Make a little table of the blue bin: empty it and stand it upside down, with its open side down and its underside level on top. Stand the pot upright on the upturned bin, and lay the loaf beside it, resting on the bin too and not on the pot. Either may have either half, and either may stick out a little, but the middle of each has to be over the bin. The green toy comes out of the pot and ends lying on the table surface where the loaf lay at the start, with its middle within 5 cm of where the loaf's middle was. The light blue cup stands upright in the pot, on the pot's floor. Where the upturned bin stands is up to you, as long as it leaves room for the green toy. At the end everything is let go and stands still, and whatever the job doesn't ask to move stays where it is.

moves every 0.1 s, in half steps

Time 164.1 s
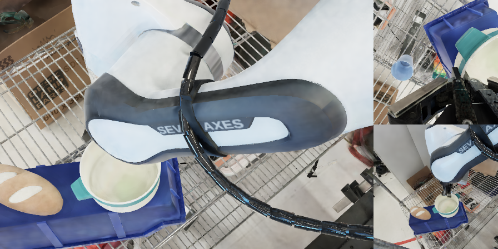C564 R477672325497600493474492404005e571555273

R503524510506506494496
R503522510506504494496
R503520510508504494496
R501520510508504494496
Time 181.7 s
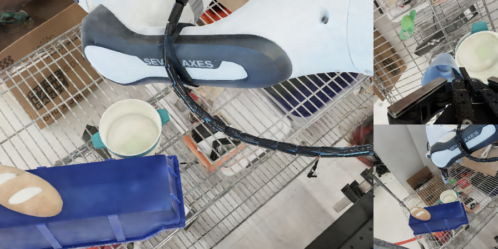C564 R472671362495599509523510403005e566573285

R539374376502444494495
R545386374502442492495
R549410377504446492495
R549432381504450492495
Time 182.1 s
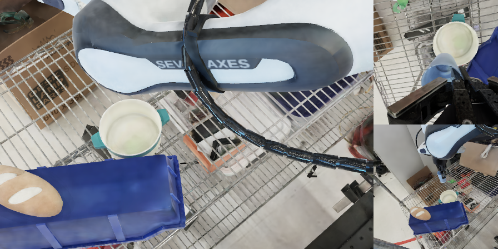C564 R471654347493599508549510413005e573558278

R548452394504458492495
R544468396504460494495
R540478396504462494495
R538482396504462496495
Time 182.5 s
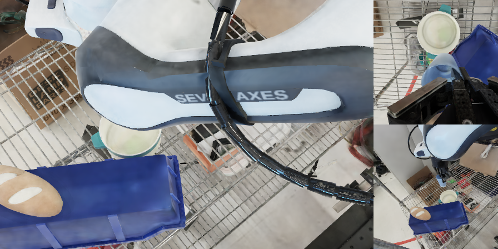C564 R473649334493600507565510425005e578549272

R536490390504462496495
R534494388504462496495
R536498388504462496495
R536520400504466498495
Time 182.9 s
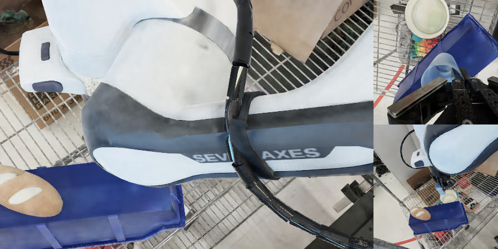C564 R473649319492600506578510439005e580545267

R535542412502470498495
R535540438502480498495
R532554462502488498495
R529556480504494498495
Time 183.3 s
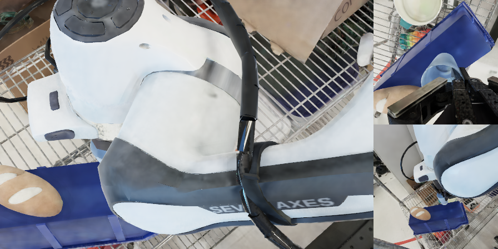C564 R475656311492600505584510446005e581543265

R525558489
R520544495504498498495
R516542499
R512536499506498498495
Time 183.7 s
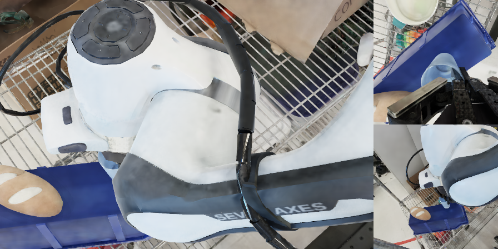C564 R476663310491600504584509446005e580545266

R512534499506498498495
R512532497506498498495
R512528495506500498495
R512524495506500498495
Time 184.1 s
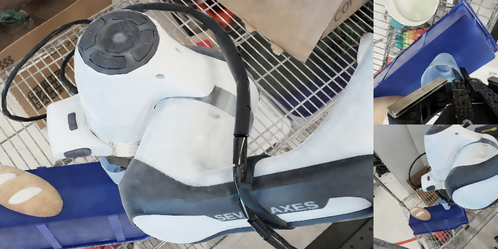C564 R476668310491600503584509447005e579546268

R510522495506500496495
R510522495506500496495
R510518495508502498495
R508512494508502498495
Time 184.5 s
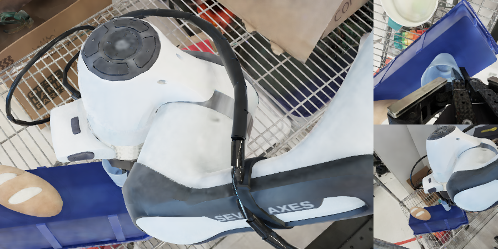C564 R476670311491600503585509448005e579547269

R508508492508502498495
R508504492506502496495
R510502493506502496495
R510502493506502496495
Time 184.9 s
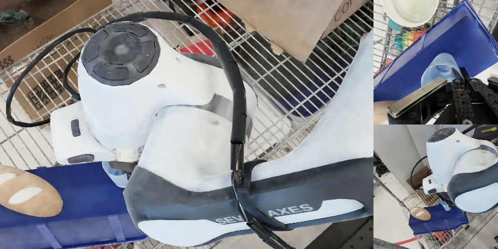C564 R476671310491600504585510448005e578547269

R510502493506502498495
R508500494
R508496498
R508492500
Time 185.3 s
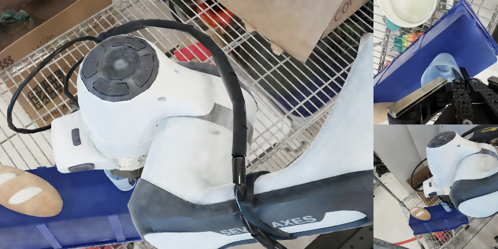C564 R477672309492599506584510447005e578547269

R506490502
R504492500
R502496500
hold
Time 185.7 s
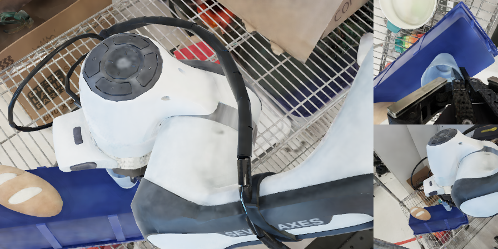C564 R478671310492599507584511447005e579546268

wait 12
R495478512498496500495
R493454522498492500495
R489450551498488500495
R490452572498484498495
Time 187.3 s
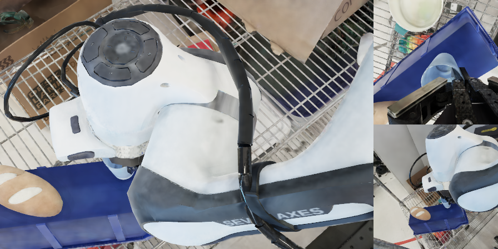C564 R476667314491599509585512449005e579546268

R491462582496484496495
R487480585494484496495
R479494589492484498495
R475506591492482498495
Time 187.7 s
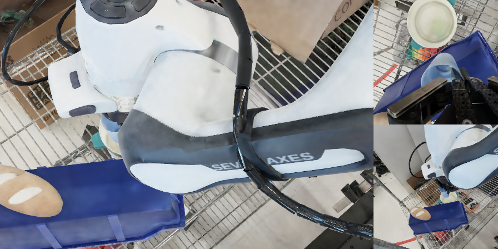C564 R476663327491599509588512455005e579549273

R475520593492482498495
R475530593492480498495
R475534591492480498495
R478556573494484498495
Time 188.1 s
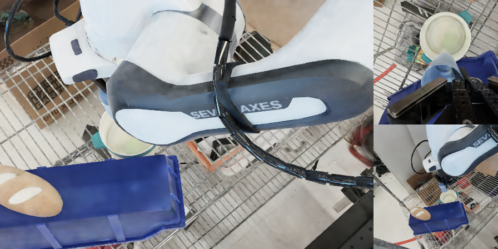C564 R473666340490599507591512461005e577557280

R483574559494490498495
R486586543496492496495
R488594529498494496495
R487598521500494498495
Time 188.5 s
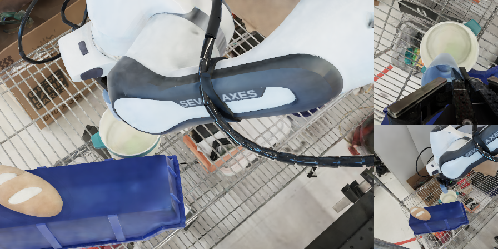C564 R473679345491599504592510462005e573566286

R485598515502494498495
R487594511502494500495
R487584511
R489572511
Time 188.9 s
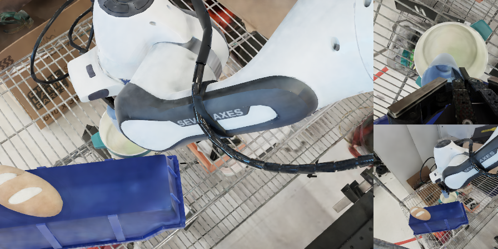C564 R473693345491599504592510463005e570573288

R491556514
R491544514
R491536514
R491530512
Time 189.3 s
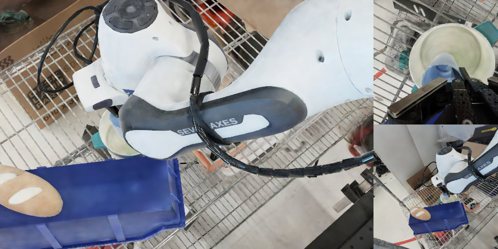C564 R473700346490599504592510463005e569578290

R491526512
R491524512
R491522512
R491522512
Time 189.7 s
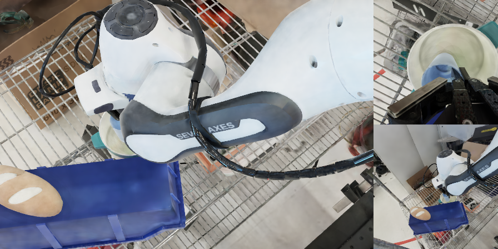C564 R472703346490599504592510463005e568580290

R493520512
R493516510
R493510510
R493506510
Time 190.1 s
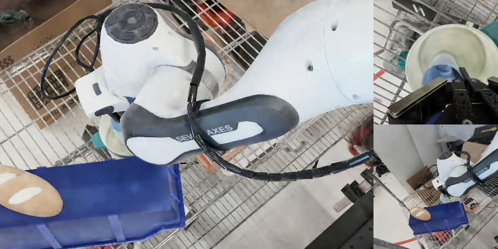C564 R472705346490599504592510463005e568581291

R493502510
R495502510
R496504508
R498504506
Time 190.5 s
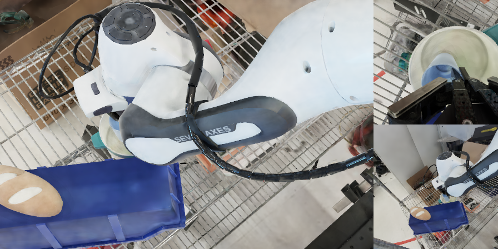C564 R471705347490599505593511464005e567582290

R500504504
hold
hold
hold
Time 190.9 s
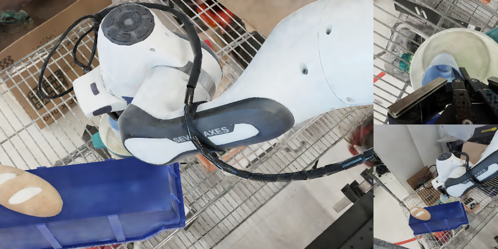C564 R471705347490599505593511464005e567583291

R502498498
R504498496
R504498496
R504498496
R502498496
R502498498
R502496498
R500496498
R500496498
R500496498
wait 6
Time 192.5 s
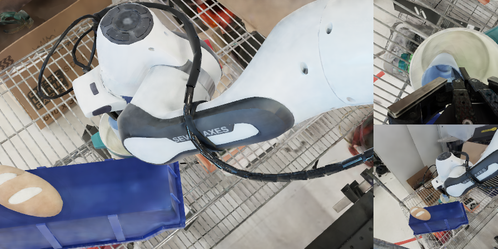C564 R471705347491599505593510465005e567583290

hold
hold
hold
R502502498500500500517
R502502498500500500517
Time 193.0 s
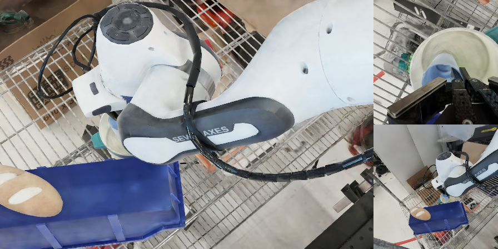C564 R471705347491599505593510465011e567583290

R502502498500500500516
R502502498500500500506
hold
hold
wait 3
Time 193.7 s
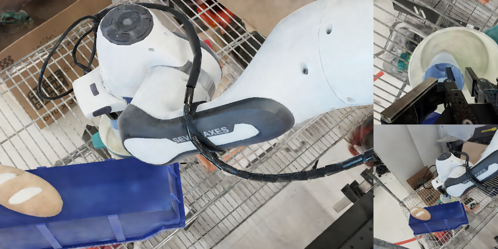C564 R471705347491599505593510465022e567582290

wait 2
R500466502
R500434502
R504404500
R510388495
